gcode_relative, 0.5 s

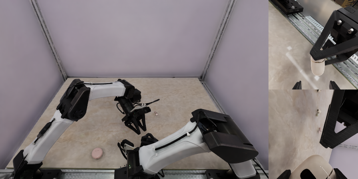R 131 -67 84, 90 -14 -42, 40 -16 90, 56. L 182 -37 96, -76 -51 -41, -65 68 35, 37. Camera -179 -11 642, 77 1 -64, 1 -100 -1

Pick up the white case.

T1 G91 G1 X-0.2 Y-0.7 Z-0.1 A0.0 B0.0 C0.0 S49.6
T2 G91 G1 X0.6 Y-0.7 Z0.3 A0.0 B-0.2 C0.0 S38.1
